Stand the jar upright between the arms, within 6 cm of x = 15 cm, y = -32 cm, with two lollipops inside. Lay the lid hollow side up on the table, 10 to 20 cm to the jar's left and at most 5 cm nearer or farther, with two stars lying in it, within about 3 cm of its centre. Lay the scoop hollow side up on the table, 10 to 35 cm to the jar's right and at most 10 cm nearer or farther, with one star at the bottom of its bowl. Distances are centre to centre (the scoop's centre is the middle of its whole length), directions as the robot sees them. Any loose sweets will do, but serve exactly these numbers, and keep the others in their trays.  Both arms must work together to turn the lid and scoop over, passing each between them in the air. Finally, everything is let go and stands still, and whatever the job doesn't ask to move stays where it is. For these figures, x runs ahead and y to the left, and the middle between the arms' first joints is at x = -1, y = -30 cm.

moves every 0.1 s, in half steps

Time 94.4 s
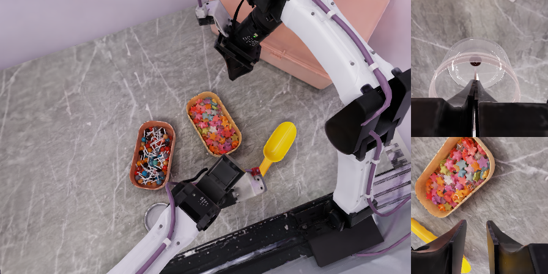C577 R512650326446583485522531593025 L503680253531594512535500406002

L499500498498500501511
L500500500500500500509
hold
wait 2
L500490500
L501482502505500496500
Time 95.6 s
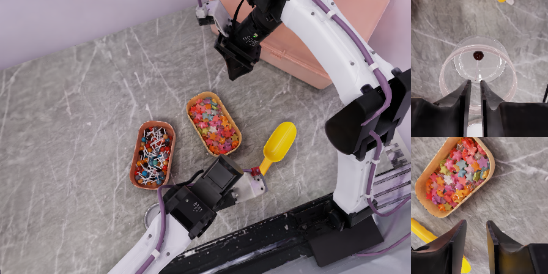C577 R512650326446583485522531593025 L503674254535592517537503407013

L442440566511480491500
L448454563508480494500
L448462566506482495500
L449464568506484495500
L445470573505482496500
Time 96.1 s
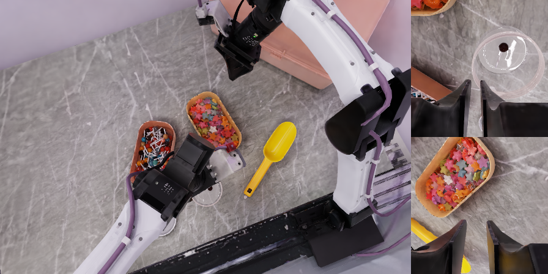C577 R512650326446583485522531593025 L491669265533592523550504414013

L438480576502480496500
L437490572499482498500
L439492568499482498500
L437490569499484498500
L440488570502484499500
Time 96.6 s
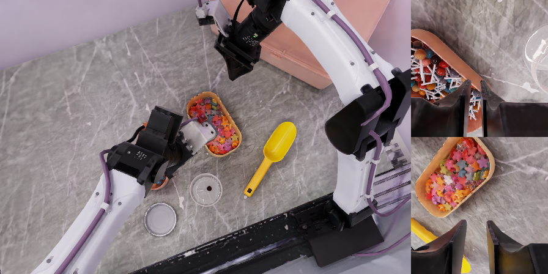C577 R512650326446583485522531593025 L478670277527593526562503422013

L443490567502486499500
L460490549503490498500
L466492541503494498500
L471492538503496498500
L474492541
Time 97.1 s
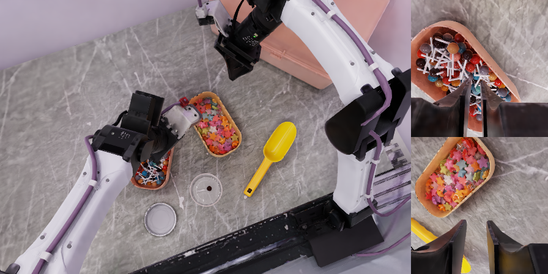C577 R512650326446583485522531593025 L470671284525593527568503427013

L474492541505496496500
L477492533
L484488528
L487488528
L487490528505500496500
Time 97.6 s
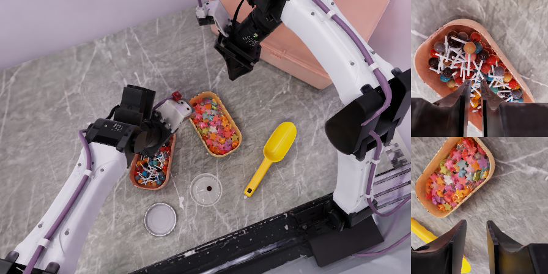C577 R512650326446583485522531593025 L466673287524593527569503428013

L487492528
L487494528
L490492526
L494488522505500496500
L496484521506500495500
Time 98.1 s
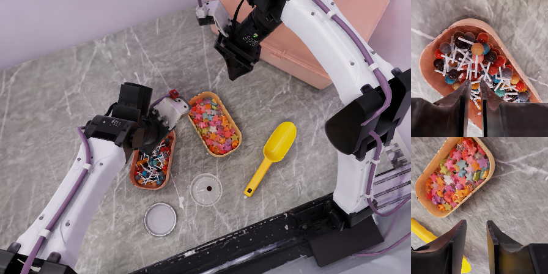C577 R512650326446583485522531593025 L465674289523594526570503428013

L498482520506500495500
L498482520506500495500
L498482520506500495500
L498486517505500496500
L499492508
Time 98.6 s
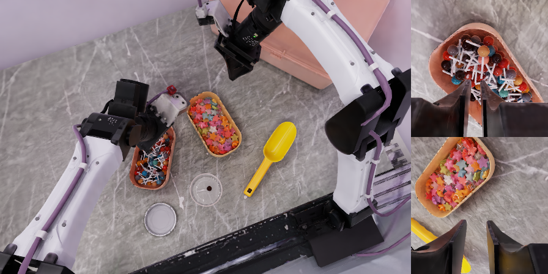C577 R512650326446583485522531593025 L464672291525593528570503429013

hold
hold
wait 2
L505506496498504501500
L511508494497508502500
L512516493496510501500
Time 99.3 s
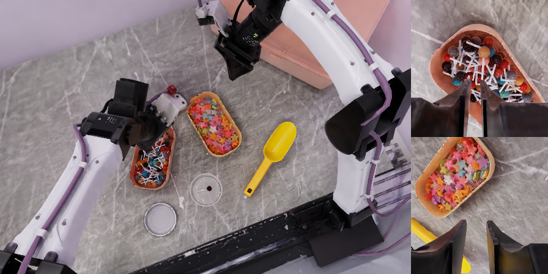C577 R512650326446583485522531593025 L464673291525593528569503427013

L515520490494510502500
L517520492494510502500
L518518491494510502500
L512516493494508502500
L511516494496506501500
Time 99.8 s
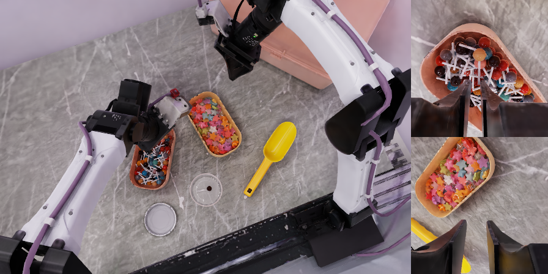C577 R512650326446583485522531593025 L465677290525594523566500425013

L511514494497504502500
L512508496
L512506496
L510502497
L510502497
L510502497
L510502497
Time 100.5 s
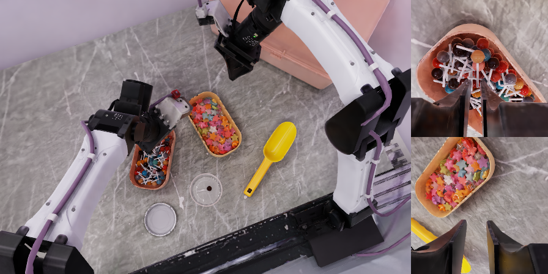C577 R512650326446583485522531593025 L465678290525594521566499425013

L510502497
L506502498
hold
L496502501
L496502501
L496502501
L496502501
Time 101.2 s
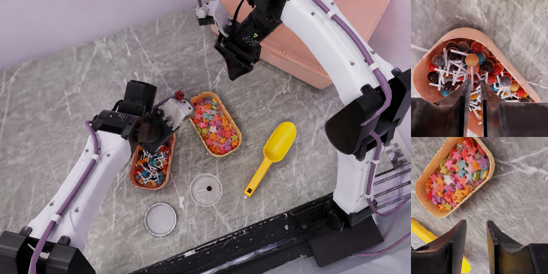C577 R512650326446583485522531593025 L466678289526594521565500424013

L496502501
hold
hold
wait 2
L500502497499500498495
L500502497499500498495
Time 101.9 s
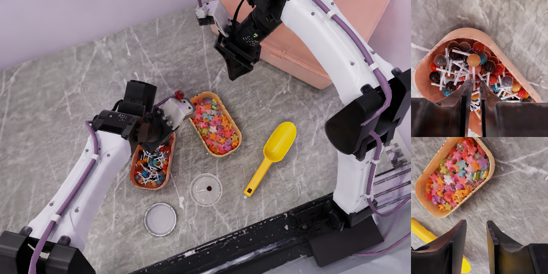C577 R512650326446583485522531593025 L466678290525594522565500424009

L500502497499500498494
L502502496499500498495
L502502496
L502502496
L502502496
L502502496
L502494496500502500504
L502484499502502499500
L503476500506500498500
L501468502508500497500
L501468502506500498500
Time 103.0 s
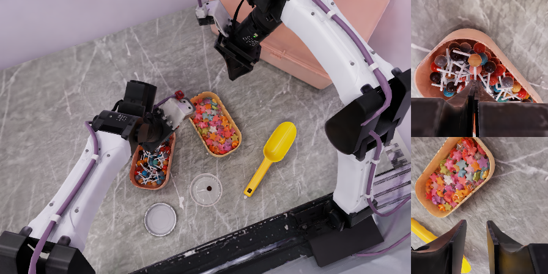C577 R512650326446583485522531593025 L466678290525594522565501424001

L501468502506500498500
L503468500506502498500
L503468500506502498500
L501468502506500498500
L501468502506500498500
L501470502506500498500
L502474503506500498500
L502484503
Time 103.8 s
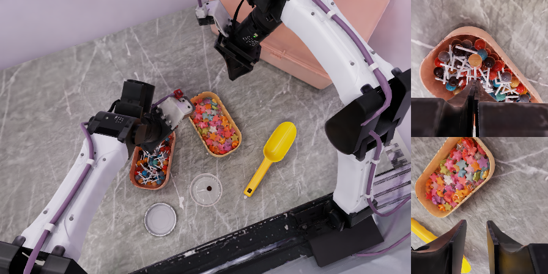C577 R512650326446583485522531593025 L466674290526593525565502424001

L501496502
L501502502
L501504502
L501504502
L501504502
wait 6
L503496500
L506490498502500499500
L519472488503500498500
L530456477505500496500
L546444459506500495500
L559436446508500494500
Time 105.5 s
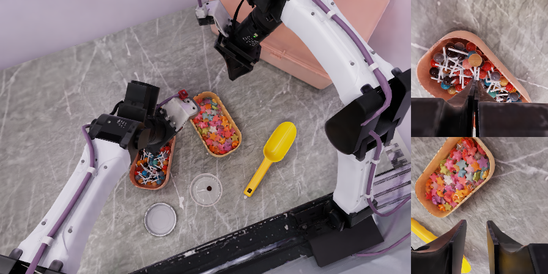C577 R512650326446583485522531593025 L471669288528592526564503423002

L549448446505498493500
L548466442503494495500
L548484437501492494500
L546494439499492496500
L552490444505492496500
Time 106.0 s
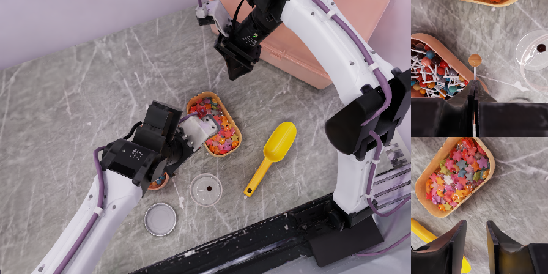C577 R512650326446583485522531593025 L482664276532591526563500422002

L557488450509492495500
L551492455509490495500
L554494455511490494500
L550496461512488496500
L547496463512488496500
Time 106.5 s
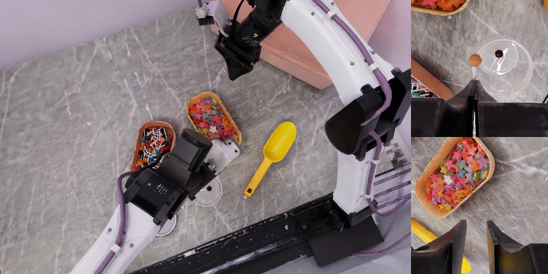C577 R512650326446583485522531593025 L495664263536590527562499421002

L532494480510490497500
L524494489510488497500
L519498492509488498500
L517500489509490498500
L519500488510492500500
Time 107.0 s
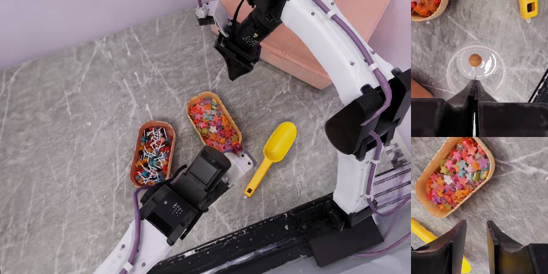C577 R512650326446583485522531593025 L501665258537589528563498422002

L515496490510492500500
L509496498510492500500
L506496501510492500500
L506498501510492500500
L506500498508494501500
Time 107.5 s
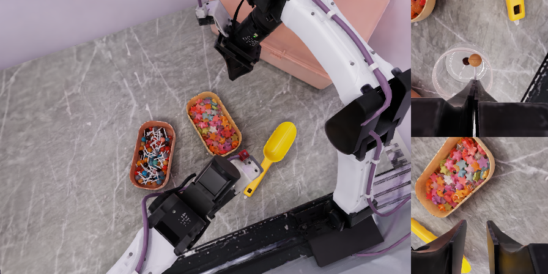C577 R512650326446583485522531593025 L504665255537589528563498423002

L507498499509494498500
L502496503509494498500
L498496507508492501500
L496494508508494501500
L496494511508494501500
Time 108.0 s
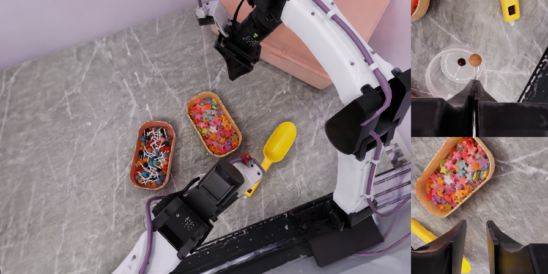C577 R512650326446583485522531593025 L505666254537588528564498423002

L496494511508494501500
L496494511508494501500
L496494508507496499500
L497496505507498499500
hold
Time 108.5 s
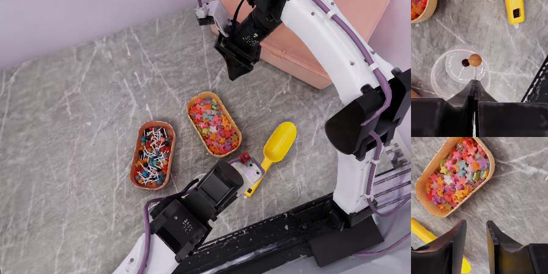C577 R512650326446583485522531593025 L505665255536587532565501424002

hold
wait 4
L496502501
L489502506
L483500508
L482500509
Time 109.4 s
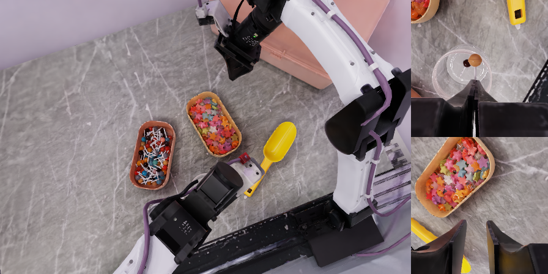C577 R512650326446583485522531593025 L505665255536587533565502424002

L477500513
L477498513
L477496513
L479496512500502500500
L482494509
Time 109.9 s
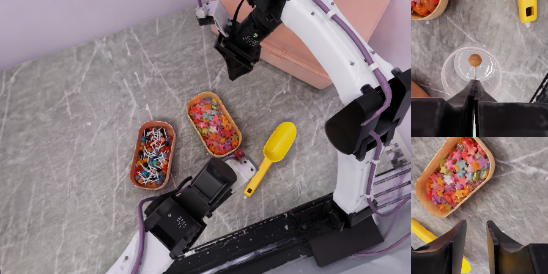C577 R512650326446583485522531593025 L502665257535587534566503425002

L487496505
L491496502
L492498499
L493498501
L492498499
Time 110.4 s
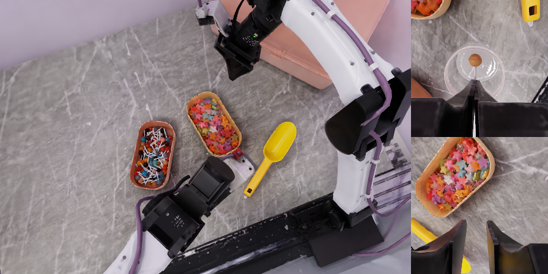C577 R512650326446583485522531593025 L501665258535587535566503425002

L493496501
L494498499
L498500497
L499502496
L498502497
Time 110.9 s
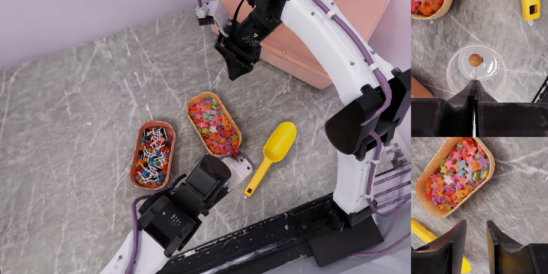C577 R512650326446583485522531593025 L500664258536587534565503424002

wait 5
L500508503498500501500
L500516503498500504500
L497536502493498508500
L496554501489498511500
L496554501489498511500
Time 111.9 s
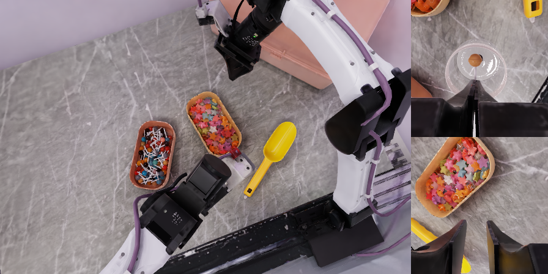C577 R512650326446583485522531593025 L500667258534589532565502424002

L494558499487498513500
L494552499489500511500
L493548498490500510500
L493548498490498510500
L494542499492498509500
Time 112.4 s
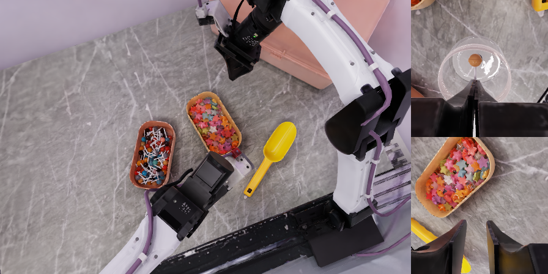C577 R512650326446583485522531593025 L499673257530592527565501424002

L494540499492498509500
L494540499492498509500
L494540499492498509500
L494538499492498509500
L496532501493498508500
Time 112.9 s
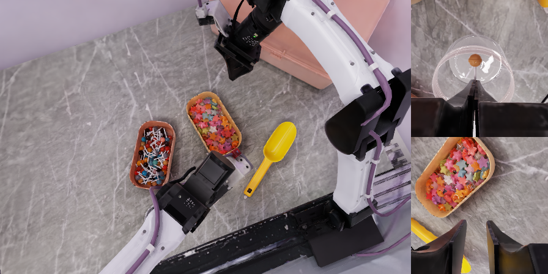C577 R512650326446583485522531593025 L499677256527593523565500424002

L496526501495498507500
L498520501
L498518501
L498518501
L497518502
L497516502
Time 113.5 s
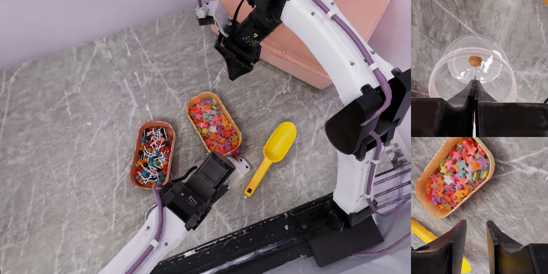C577 R512650326446583485522531593025 L498679256526594521565499424002

L500508503
L501500504
L502496506
L502496506
L504496505
L504496505
L504496505
L504496505
L502496503
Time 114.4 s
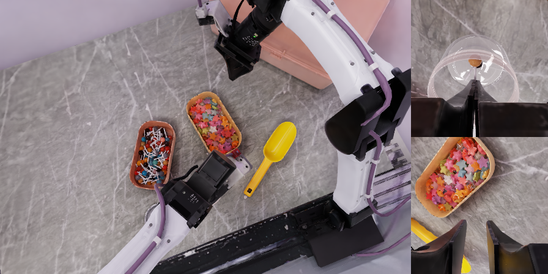C577 R512650326446583485522531593025 L498680256525594521565500424002

hold
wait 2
L500500500499500498514
L500500500499500498511
L500500500499500498509
L500500500
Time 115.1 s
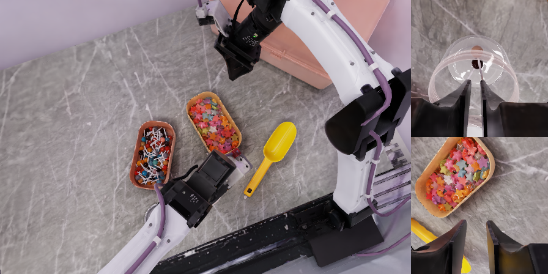C577 R512650326446583485522531593025 L498680256525594521565500424013

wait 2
L501490502503500498500
L503482500505500496500
R499502498500496500500 L505460503511502491500
R498504497503492500500 L507438505516502488500
R495506497509482498500 L506408508524500482500
R492510496512472496500 L506388508528500478500
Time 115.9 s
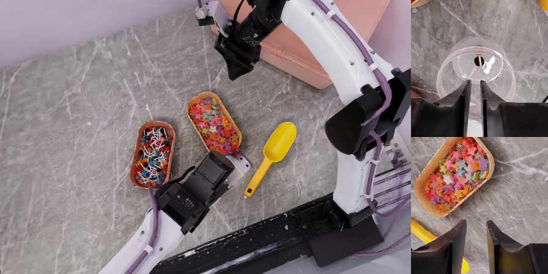C577 R512650326446583485520530593025 L499673258529592527566501424013

R488514494518462494500 L488394501527494479500
R485518494523454490500 L467412493519488482500
R489524493524452489500 L437444481510476490500
R492524496524454489500 L414474468500470497500
R498520501520462490500 L416496461494472502500
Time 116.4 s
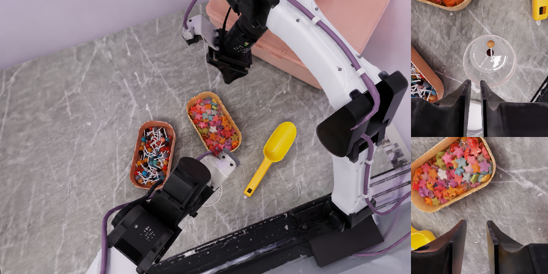C577 R509652324453586483497518598025 L493657258536583542573502432013

R500520503518464491500 L411504458492470503500
R500522503518464491500 L408508457490468503500
R498522501518464491500 L401510455490466503500
R494522499518462491500 L399506455490464503500
R495524497517462489500 L400508454490464503500
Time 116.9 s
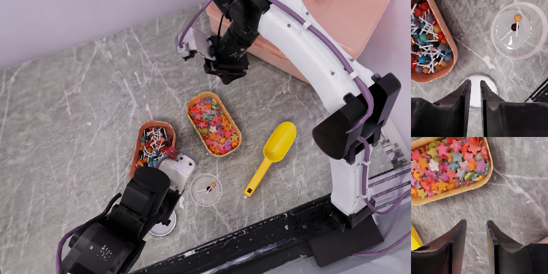C577 R507653323458589483478508597025 L476655254528584546586500449013

R496528498517462489500 L402510452488466504500
R498532497517462489500 L401514451487466505500
R499536498516464488500 L402516450487466505500
R497536500519464488500 L404516448487468505500
R492530503521464491500 L405516447485468504500
